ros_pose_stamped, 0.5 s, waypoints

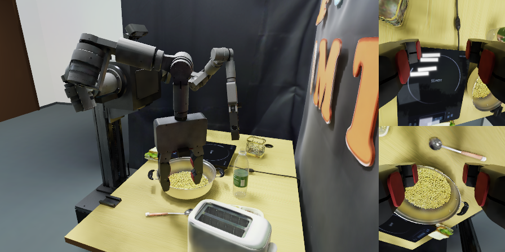R 445 -408 127, -9 17 -98, -79 -62 -3, 106. L 580 58 155, 19 -30 -94, 5 -95 31, 106. Camera 750 -1147 652, -32 88 -34, 94 34 0
right_pose: {position: {x: 0.4447, y: -0.4084, z: 0.1265}, orientation: {x: -0.896, y: 0.435, z: 0.076, w: 0.056}}
right_gripper: {position: 0.1060}
left_pose: {position: {x: 0.5796, y: 0.0576, z: 0.1553}, orientation: {x: 0.983, y: 0.041, z: 0.090, w: 0.155}}
left_gripper: {position: 0.1060}

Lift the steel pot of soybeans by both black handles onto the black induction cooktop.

right_pose: {position: {x: 0.4797, y: -0.3717, z: 0.1278}, orientation: {x: -0.727, y: 0.670, z: 0.137, w: 0.066}}
left_pose: {position: {x: 0.4662, y: -0.0475, z: 0.1446}, orientation: {x: 0.952, y: 0.217, z: -0.068, w: 0.206}}
